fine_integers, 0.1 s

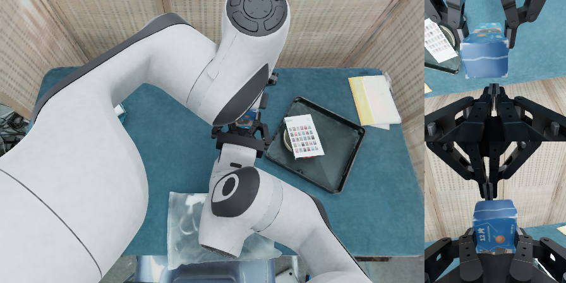R 529 -92 306, 95 -18 -24, -18 -98 1, 46. L 589 -91 352, 36 -10 -93, 19 98 -3, 1. Camera 226 -19 863, 37 1 -93, 4 -100 1
52876,-9183,30607,23742,-2128,18618,4644,58908,-9149,35197,2577,27565,-891,139

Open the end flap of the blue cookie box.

53066,-9083,30499,23768,-2117,18626,4629,58731,-9765,35091,2616,27363,-479,29
